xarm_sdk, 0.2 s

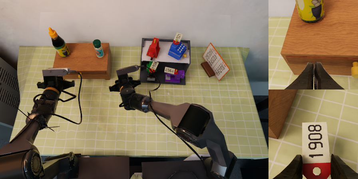R 378 87 84, 68 17 -71, 26 -97 2, 29. L 357 361 165, 83 14 -54, 10 -99 -10, 0. Camera -13 19 861, 40 2 -91, 2 -100 -1
right.set_servo_cartesian([378.3, 86.6, 84.4, 178.3, -44.7, 16.1])
right.set_gripper_position(250)
left.set_servo_cartesian([357.3, 361.3, 164.7, -169.3, -56.9, -3.0])
left.set_gripper_position(0)

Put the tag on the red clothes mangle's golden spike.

right.set_servo_cartesian([397.1, 64.5, 144.1, 178.8, -47.9, 8.8])
right.set_gripper_position(0)
left.set_servo_cartesian([326.3, 357.9, 191.6, -167.6, -55.8, -2.3])
